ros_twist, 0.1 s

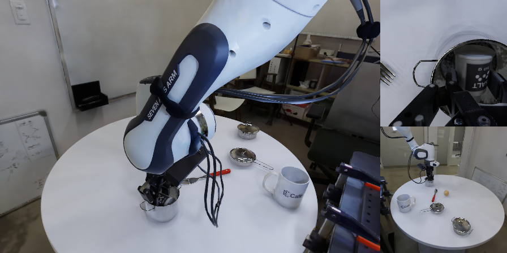R 572 221 41, 0 -2 -100, -10 99 -2, 42. Camera 245 531 513, 54 -70 -47, -78 -63 5

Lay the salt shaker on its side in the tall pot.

twist: {linear: {x: 0.003, y: 0.000, z: 0.000}, angular: {x: 0.00, y: 0.00, z: 0.00}}
gripper: {position: 0.001}
